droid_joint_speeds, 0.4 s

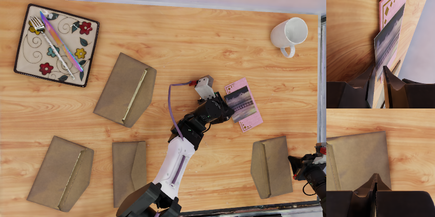R joints -30 72 35 -20 -20 -28, 258 -407 55, 61 3 -79, 5 -100 0, 0. L joints -41 147 104 11 22 -76, 422 -187 15, 35 -79 -50, 20 -46 87, 13. Camera 448 204 857, -2 -18 -98, 1 -98 18

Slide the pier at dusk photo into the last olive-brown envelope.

[0.00, 0.00, 0.00, 0.00, 0.00, 0.00, 1.00, 0.00, 0.00, 0.01, 0.00, 0.01, 0.00, 1.00]
